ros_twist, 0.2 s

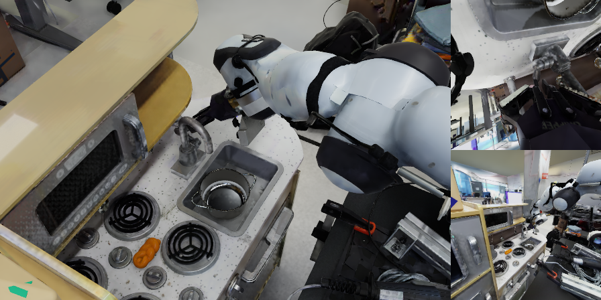R 786 -205 76, 67 37 -65, -12 91 39, 13. Camera 275 432 983, 33 -54 -78, -85 -52 0

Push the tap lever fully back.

twist: {linear: {x: -0.001, y: -0.002, z: -0.001}, angular: {x: 0.00, y: 0.00, z: 0.00}}
gripper: {position: 0.013}
